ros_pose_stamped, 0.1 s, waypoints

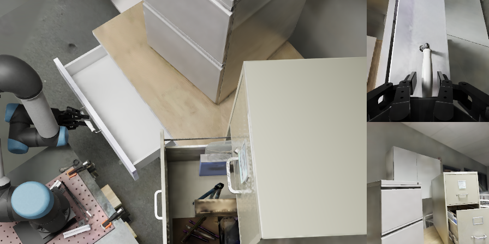R 294 266 -81, 76 -52 -40, -46 1 -89, 34. Camera 196 -540 1645, 22 30 -93, 80 -60 0
pose: {position: {x: 0.2940, y: 0.2661, z: -0.0809}, orientation: {x: -0.482, y: 0.683, z: -0.515, w: 0.192}}
gripper: {position: 0.0341}

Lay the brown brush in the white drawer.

pose: {position: {x: 0.2927, y: 0.2666, z: -0.0795}, orientation: {x: -0.485, y: 0.683, z: -0.512, w: 0.191}}
gripper: {position: 0.0340}
